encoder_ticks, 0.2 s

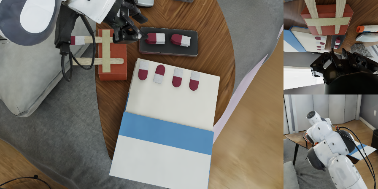R joints 10 33 -50 -94 -7 141 59, 616 -463 75, 8 -61 -79, 99 12 1, 40. Camera 299 -480 629, 27 0 -96, 10 -99 3
2165,2429,1480,981,1967,3648,2724,40

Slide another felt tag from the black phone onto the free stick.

2094,2491,1515,1056,1996,3660,2695,40
